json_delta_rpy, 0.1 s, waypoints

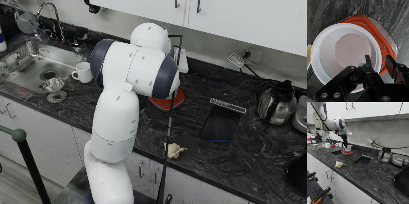R 586 70 125, 18 -11 -98, -87 -49 -10, 31. Camera -344 -322 986, 65 33 -68, 46 -89 0

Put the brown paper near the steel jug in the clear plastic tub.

{"arm": {"position": {"x": -26.7, "y": -13.7, "z": 30.0}, "rotation": {"roll": -0.2, "pitch": -0.1, "yaw": 1.2}, "grip": 0.80}}
